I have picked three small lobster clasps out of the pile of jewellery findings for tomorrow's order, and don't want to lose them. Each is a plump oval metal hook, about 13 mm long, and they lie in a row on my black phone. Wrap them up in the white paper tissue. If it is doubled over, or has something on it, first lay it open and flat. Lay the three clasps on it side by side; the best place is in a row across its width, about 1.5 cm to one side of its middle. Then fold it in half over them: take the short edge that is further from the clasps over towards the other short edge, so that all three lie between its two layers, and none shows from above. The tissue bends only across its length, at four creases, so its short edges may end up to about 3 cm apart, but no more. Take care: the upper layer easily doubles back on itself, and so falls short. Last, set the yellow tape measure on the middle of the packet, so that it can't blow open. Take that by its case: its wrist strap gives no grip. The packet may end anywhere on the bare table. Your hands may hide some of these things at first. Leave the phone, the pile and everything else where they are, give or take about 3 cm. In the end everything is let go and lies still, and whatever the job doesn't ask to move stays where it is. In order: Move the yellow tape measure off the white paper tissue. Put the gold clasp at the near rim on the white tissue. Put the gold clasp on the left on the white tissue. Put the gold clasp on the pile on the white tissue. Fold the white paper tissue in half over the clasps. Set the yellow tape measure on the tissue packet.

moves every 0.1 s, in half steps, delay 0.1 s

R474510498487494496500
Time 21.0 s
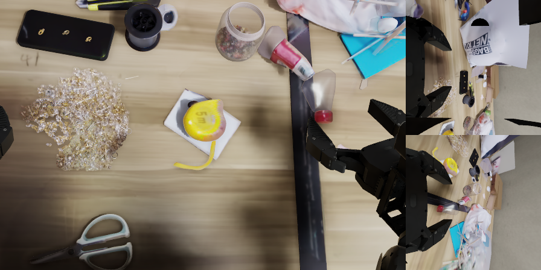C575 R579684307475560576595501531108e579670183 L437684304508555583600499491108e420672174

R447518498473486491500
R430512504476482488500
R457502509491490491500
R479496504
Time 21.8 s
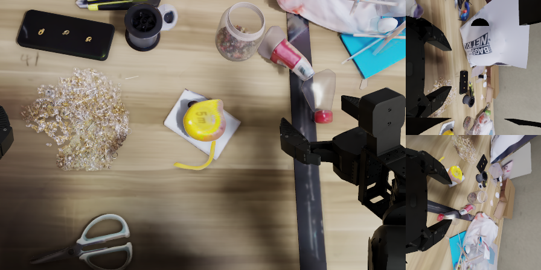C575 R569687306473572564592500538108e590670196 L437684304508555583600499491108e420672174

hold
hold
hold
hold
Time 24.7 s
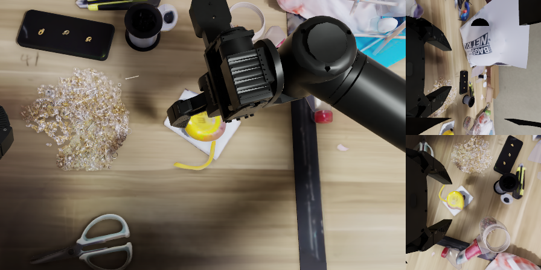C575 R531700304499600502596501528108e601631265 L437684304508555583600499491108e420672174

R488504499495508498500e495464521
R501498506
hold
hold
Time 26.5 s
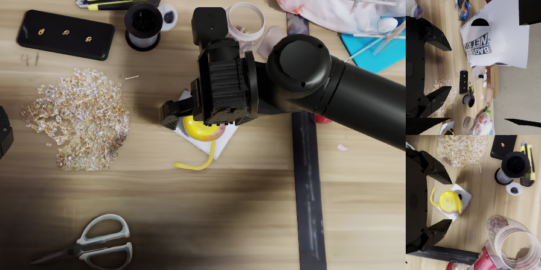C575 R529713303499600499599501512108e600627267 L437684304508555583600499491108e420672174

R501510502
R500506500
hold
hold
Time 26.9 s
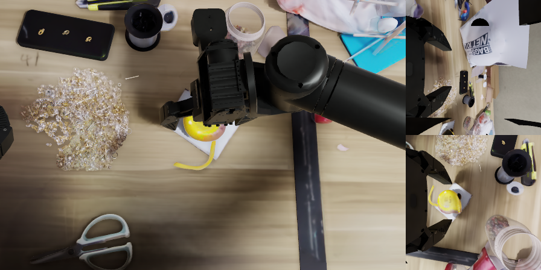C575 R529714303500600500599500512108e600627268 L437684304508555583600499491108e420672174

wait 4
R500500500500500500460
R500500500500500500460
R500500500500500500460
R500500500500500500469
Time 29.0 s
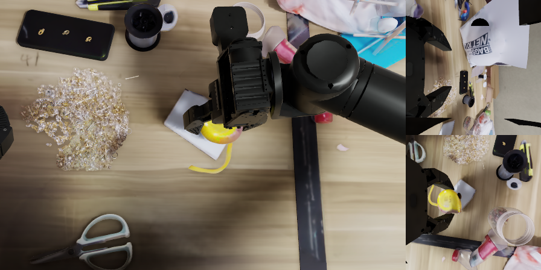C575 R537706300500600499599500512079e607622264 L437684304508555583600499491108e420672174

R560492485e542474465
R572494483e545472457
R546496490
R544496489
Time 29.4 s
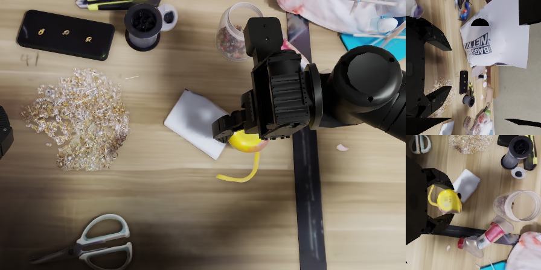C575 R549706297500600499599500512079e615618256 L437684304508555583600499491108e420672174

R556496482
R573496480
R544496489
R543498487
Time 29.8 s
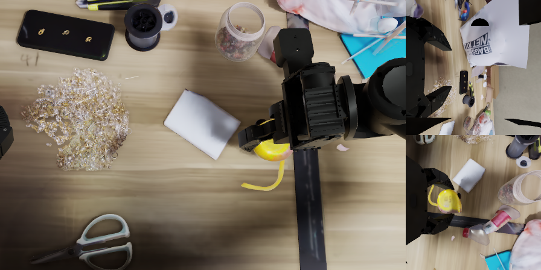C575 R560705293500600499599500512079e621615248 L437684304508555583600499491108e420672174

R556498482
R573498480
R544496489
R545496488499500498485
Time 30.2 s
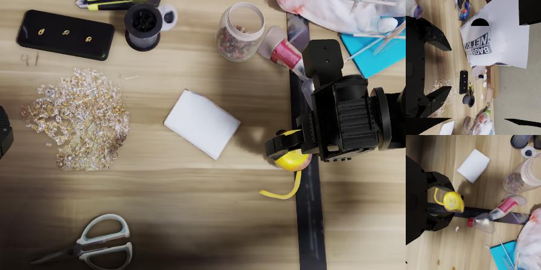C575 R570705290499600499599501512064e626612240 L437684304508555583600499491108e420672174

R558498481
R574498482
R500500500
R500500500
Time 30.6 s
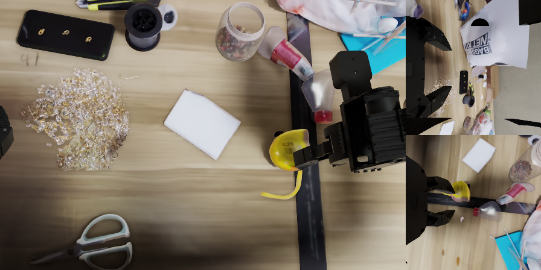C575 R580705287500600499599500512055e628610234 L437684304508555583600499491108e420672174

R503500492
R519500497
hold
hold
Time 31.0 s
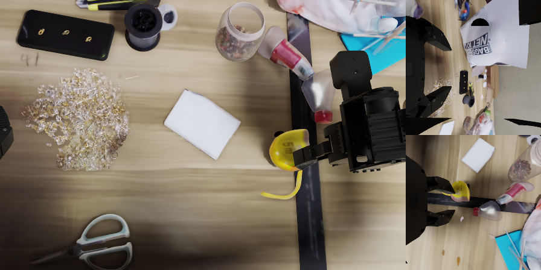C575 R580706286500600499599500512055e629610233 L437684304508555583600499491108e420672174

R506480499498498501540
R512460498498498501540
R541466506503500501535
R559486506504502500517
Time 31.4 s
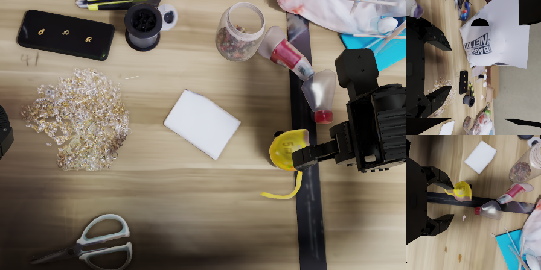C575 R582702285499600497599501514088e629609232 L437684304508555583600499491108e420672174

R562494502501502497507
R535496502
R527496504
R530496502
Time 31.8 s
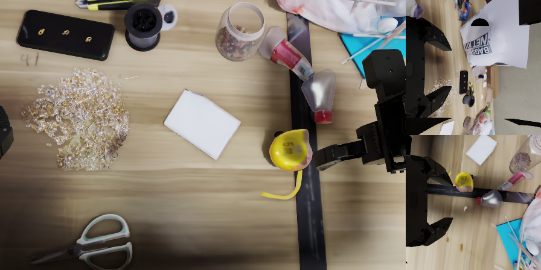C575 R591701285500600497599501513100e630607228 L437684304508555583600499491108e420672174

R533496503
R526496502
R520496503
R515496503
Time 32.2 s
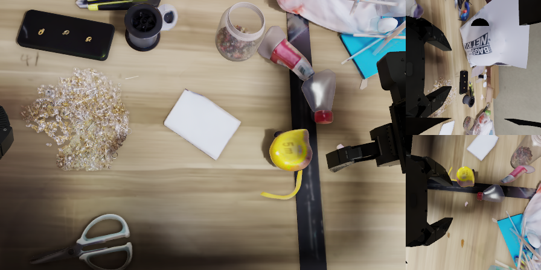C575 R597701285500600497599501513100e631606226 L437684304508555583600499491108e420672174

R515496503
R515496503
R515496503
R514496502
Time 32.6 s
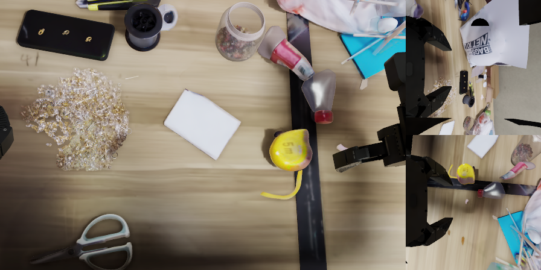C575 R599701285500600497599501513100e631606225 L437684304508555583600499491108e420672174

R508496503
R504496503
R502498504
R502498504
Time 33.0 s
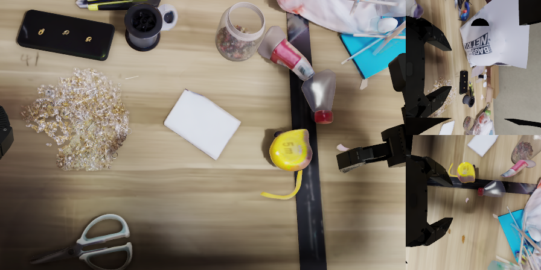C575 R601701284500600497599501513100e631606224 L437684304508555583600499491108e420672174

R500496504
R500496504
hold
hold
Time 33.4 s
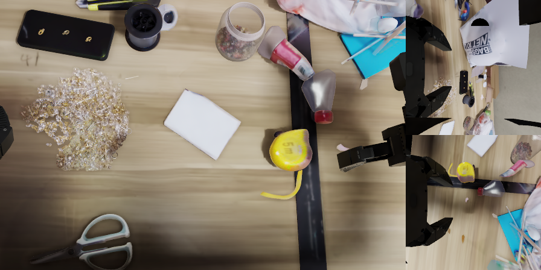C575 R601700285500600498599501513100e631606224 L437684304508555583600499491108e420672175

hold
L507502505492514502500
L516504510486528503500
L508496520487530505500
L508498520485530506500e417490601
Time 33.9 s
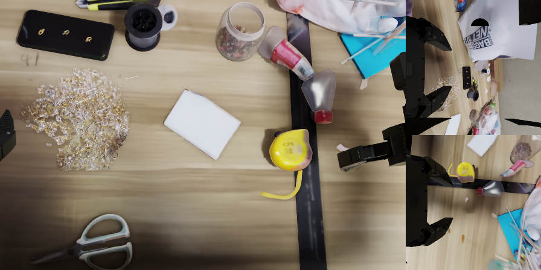C575 R601700285500600498599500513100e631606224 L440685304519562576597498477108e413673184

L509496522484530508500e412478604
L503500523485528510500
L512500523485530510500
L513506520481530512500e410424596
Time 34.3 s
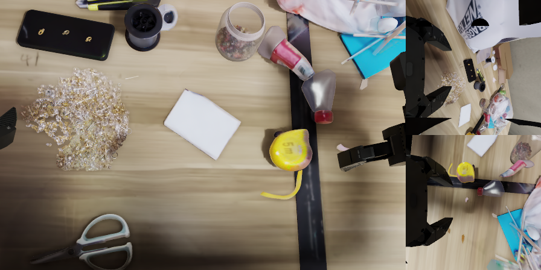C575 R601700285500600498599500513100e631606224 L444686307533572561589498455108e396668205

L512504523482528514500
L515504524483526515500
L522506520481528516500e459410604
L519506524481526519500
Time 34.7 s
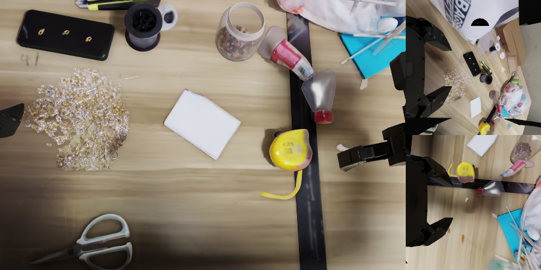C575 R601700285500600498599500513100e631606224 L448687310536582543578499437108e383652225

L521506523480524522500
L526504525481524523500
L521506527482520525500
L524506528481518528500
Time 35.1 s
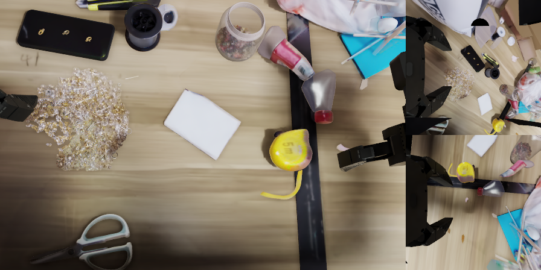C575 R601700285500600498599500513100e631606224 L454689314529592524566499425108e383634247

L522504529481512528500
L518502527486506525500
L508502525489502522500
L504502512493502513500
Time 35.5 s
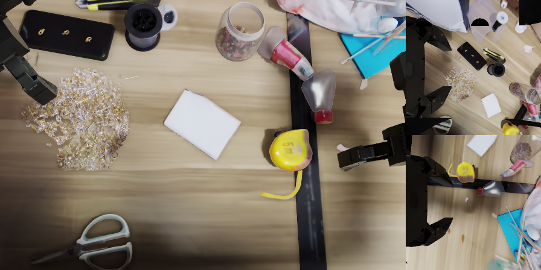C575 R601700285500600498599500513100e631606224 L459690318515598510559499420108e394617265

L501502511496500509500
L505504509494498510500e533466526
L512502510492498511500e541462528
L506500515495498512500
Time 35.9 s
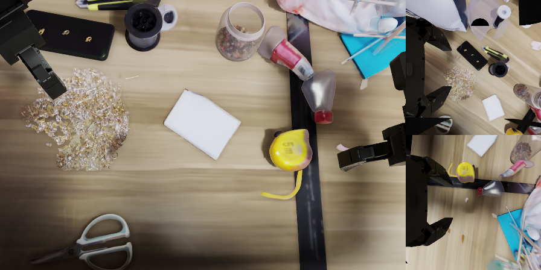C575 R601700285500600498599500513100e631606224 L461691320507600505559500419108e401611272

L506500512494498510500
L509502509494498510500
L504500507496500506500
L497500504e509478504
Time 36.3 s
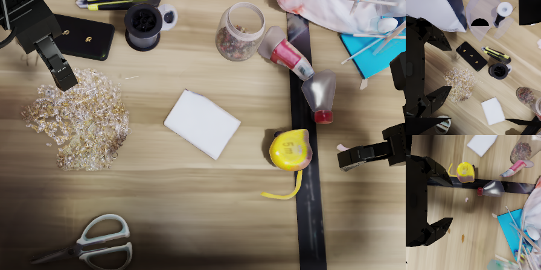C575 R601700285500600498599500513100e631606224 L463691322501600501560500420108e410606276

L496500502e502482499
L495500503
L498500501
hold
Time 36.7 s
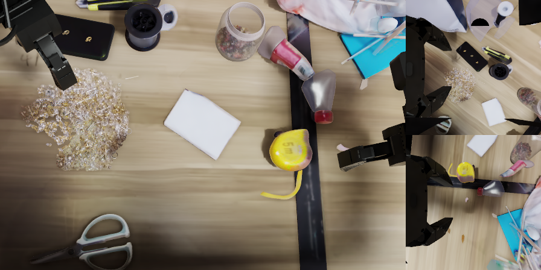C575 R601700285500600498599500513100e631606224 L462691322500600500560500420108e410604276

hold
hold
L518508522500500500460
L535518545500500500460
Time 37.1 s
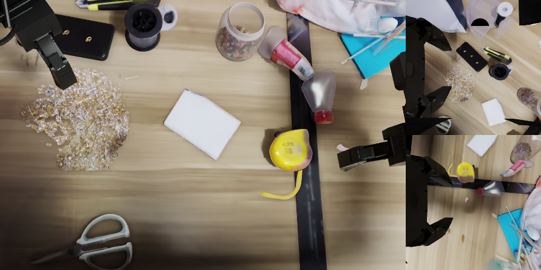C575 R601700285500600498599500513100e631606224 L463692323500600500560500420106e412604277

L530516536500500500460
L524518537501498502460e552482514
L529522548501498502460e569482516
L519514542501500502465
